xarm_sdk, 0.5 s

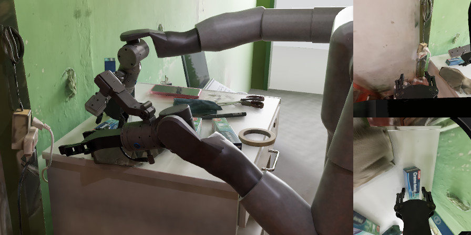R 677 -122 28, 40 -11 -91, 91 -8 41, 59. L 570 226 146, 94 -13 -30, -14 -99 0, 72. Camera 76 1012 572, 30 -88 -38, -94 -33 0
right.set_servo_cartesian([676.7, -121.9, 28.2, 155.6, 3.7, 83.5])
right.set_gripper_position(698)
left.set_servo_cartesian([569.9, 225.6, 146.1, 179.6, -72.4, -7.6])
left.set_gripper_position(850)

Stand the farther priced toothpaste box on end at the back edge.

right.set_servo_cartesian([675.2, -121.8, 25.7, 155.8, 3.4, 83.7])
right.set_gripper_position(434)
